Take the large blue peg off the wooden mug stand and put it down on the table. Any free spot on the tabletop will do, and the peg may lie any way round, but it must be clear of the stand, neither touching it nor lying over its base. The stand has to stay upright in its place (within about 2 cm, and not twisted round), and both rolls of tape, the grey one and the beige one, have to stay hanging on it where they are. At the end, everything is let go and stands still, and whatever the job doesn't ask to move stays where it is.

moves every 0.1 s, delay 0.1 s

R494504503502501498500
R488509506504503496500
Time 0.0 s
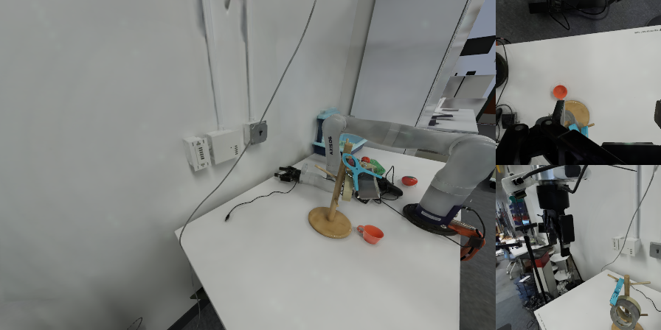C527 R616500314494599487417488446087e668434214

R473519513509507491500
R462529519514510486500
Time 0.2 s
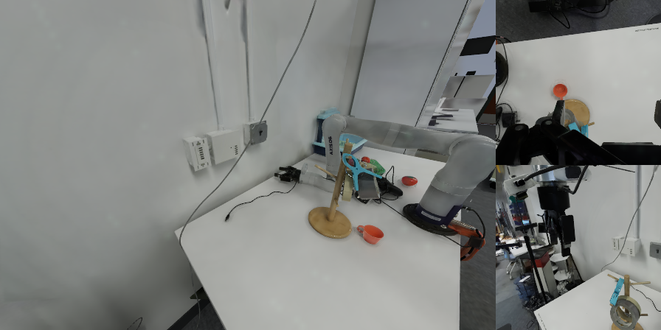C527 R614500315495599489416490446087e667434214

R449538526518512481500
R441545530521514478500
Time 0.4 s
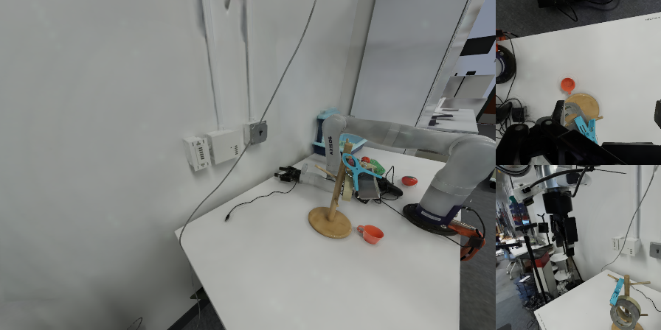C527 R609504318501600496413499450087e664434216

R438548534522515477500
R437549536523516478500
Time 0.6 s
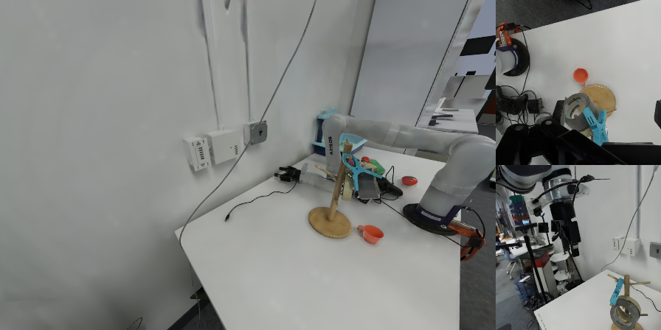C527 R600511321513599506411514457087e659434219

R437547540523516478500
R437545544523517479500
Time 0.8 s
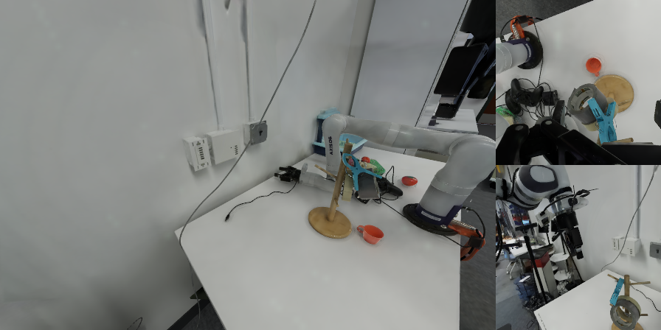C527 R591519325525595516411530466087e652435225

R440541545522516480500
R444539544520516481500
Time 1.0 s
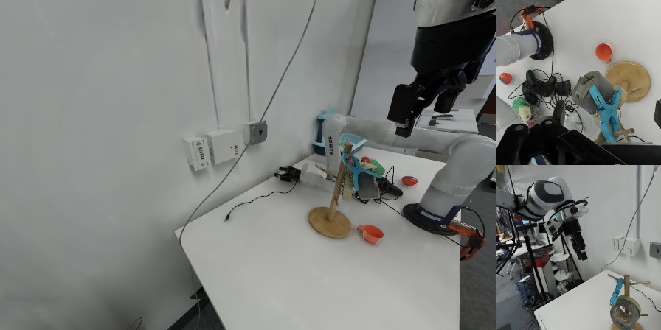C527 R582526329536590525412542476087e643438233

R455533540517514483500
R463527537515513485500
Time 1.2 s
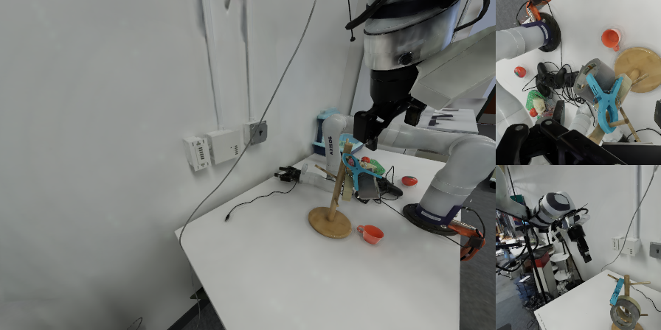C527 R574533334546583531416552487087e633444241

R476518531512510489500
R485511526509508492500
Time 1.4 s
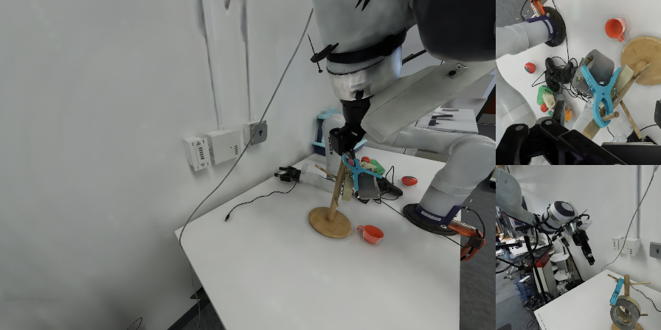C527 R569539338553578533419558495087e625450246

R493502519506505495500
R497495512504504496500
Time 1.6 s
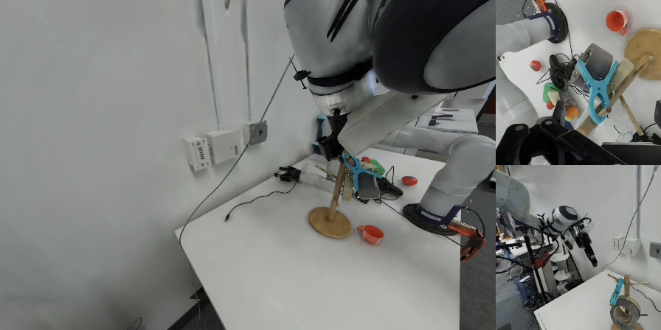C527 R567542341557575534421561499087e620454249

R499492508503503497500
R499491505503502498500
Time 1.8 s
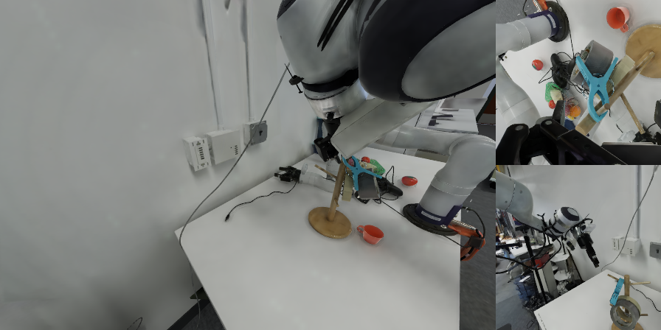C527 R567542343558574534421562501087e619456251

R500493503502502498500
R500494503502501498500
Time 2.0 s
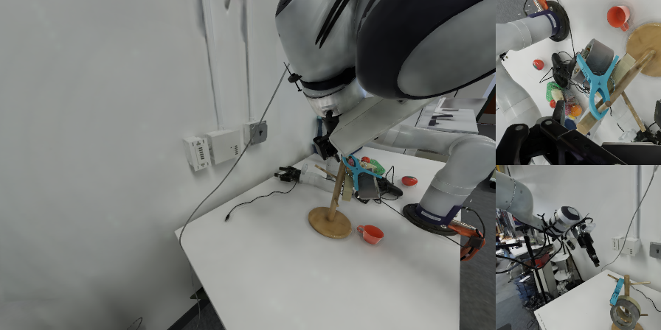C527 R566542343558574535421562501087e618456251

R500496502
R500499502
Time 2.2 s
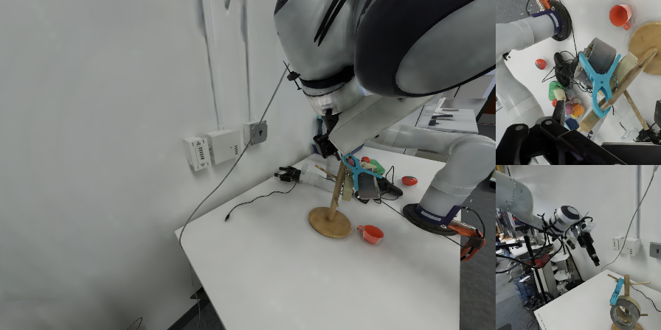C527 R567541343559573535422562502087e618457251

hold
hold
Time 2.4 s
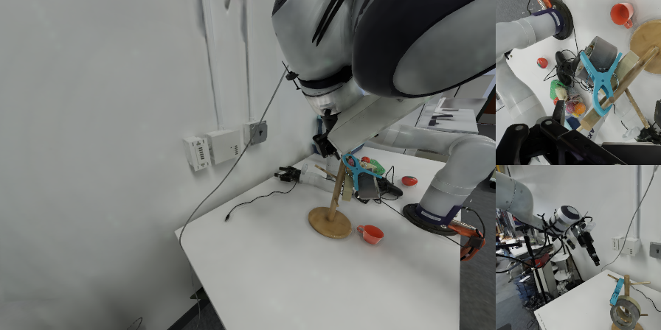C527 R566540344560572535422563503087e618457251

hold
hold
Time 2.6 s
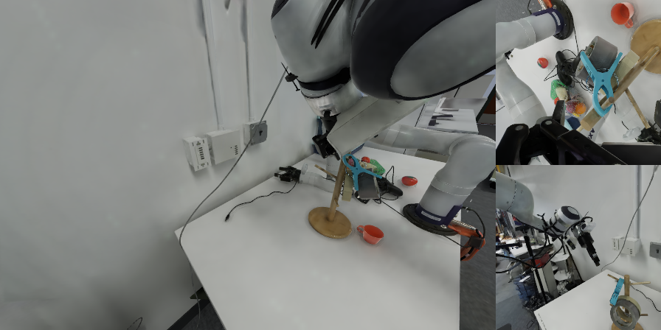C527 R567541344560572535422563503087e617457251

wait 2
R503504506
R506509512500501500500
R510518523
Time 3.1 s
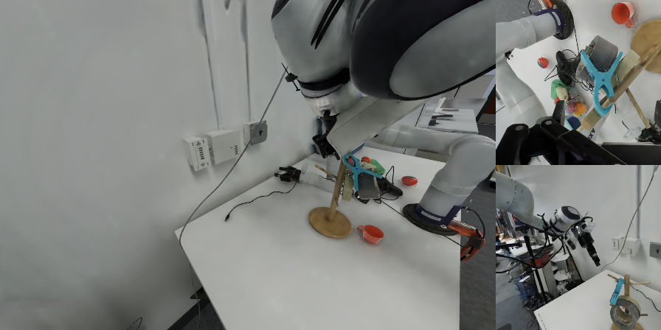C527 R567541344560572535423563503087e617457251

R513526532500502500500
R514532538
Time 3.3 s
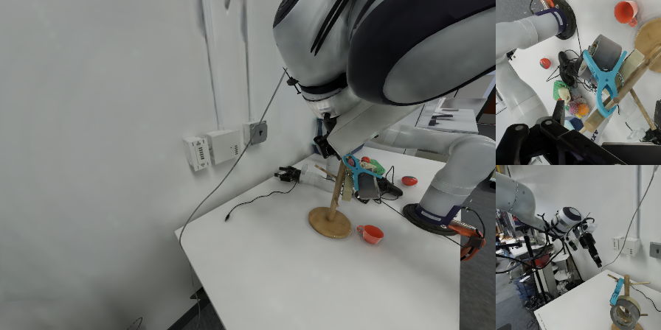C527 R569542347561571534423564505087e617458252

R515534540499502502500
R513533537499501502485
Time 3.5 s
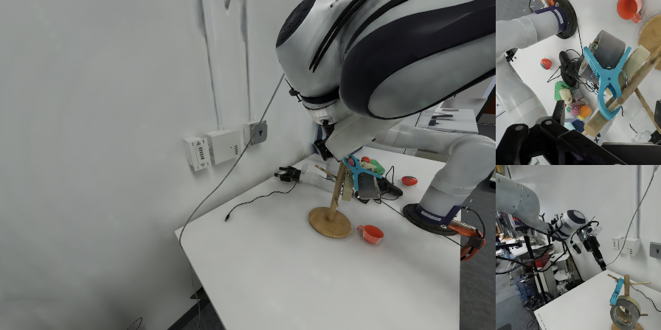C527 R572547352562571534424564506087e616461255

R512529533499500502485
R508524527499499502476
